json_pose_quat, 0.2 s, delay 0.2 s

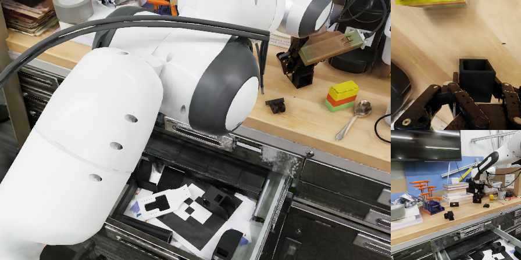R 809 -107 368, 18 -2 -98, -72 67 -15, 45. Camera -32 -257 1012, 60 33 -73, 48 -88 0
{"arm": {"position": [0.809, -0.107, 0.368], "rotation": [0.079, -0.402, 0.911, -0.048], "gripper": 0.045}}

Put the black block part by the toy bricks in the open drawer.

{"arm": {"position": [0.767, -0.102, 0.429], "rotation": [0.120, -0.369, 0.919, -0.068], "gripper": 0.005}}
